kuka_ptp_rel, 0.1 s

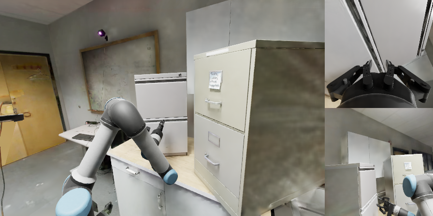R joints -208 -56 119 -262 -49 -55, 633 -6 324, 94 23 25, -13 -42 90, 47. Camera -184 -544 678, 81 53 -23, 54 -84 -5

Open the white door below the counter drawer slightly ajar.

PTP_REL {A1 1.89, A2 0.24, A3 5.40, A4 4.02, A5 -5.15, A6 3.42}
GRIP(46.8)
